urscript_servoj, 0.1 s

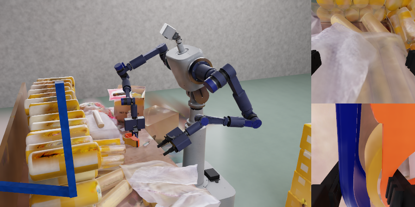R joints -5 83 -9 -81 64 76 -5, 404 -121 44, -1 -1 -100, 100 -8 -1, 28. L joints 101 92 -77 -131 22 37 -15, 395 427 223, 88 0 -47, 1 -100 1, 82. Base. Head -11 60. Camera 872 1663 975, -31 -89 -34, -94 33 0
servoj([-0.0947, 1.4526, -0.1521, -1.4189, 1.1114, 1.3236, -0.0937]) # right
rq_move(169) # right
servoj([1.7593, 1.6107, -1.3432, -2.2777, 0.3782, 0.6397, -0.2623]) # left
rq_move(0) # left
set_base([0.000, 0.000, 0.0000])
set_head([-0.1915, 1.0446])

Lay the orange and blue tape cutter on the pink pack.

servoj([-0.0610, 1.4434, -0.1396, -1.4697, 1.1368, 1.3580, -0.0699]) # right
rq_move(255) # right
set_base([0.000, 0.000, -0.0001])
